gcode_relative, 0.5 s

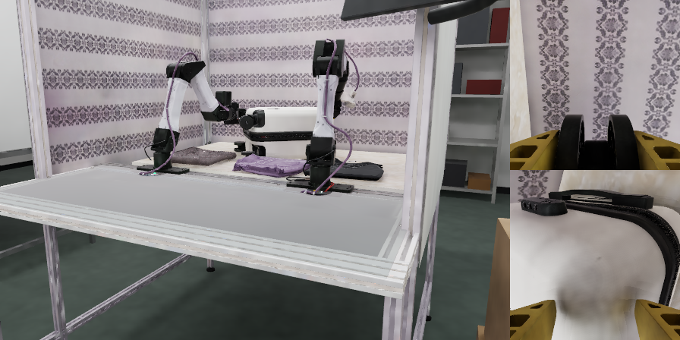R 482 -175 202, 55 41 -73, -60 -41 -69, 50. L 522 281 182, 98 21 -4, 4 3 100, 43. Camera -1213 -687 312, 88 44 -20, 45 -89 0

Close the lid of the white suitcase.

T1 G91 G1 X11.5 Y0.6 Z-0.1 A-0.1 B0.1 C2.1 S50.0
T2 G91 G1 X-15.7 Y1.1 Z0.3 A0.2 B-0.4 C3.6 S0.0
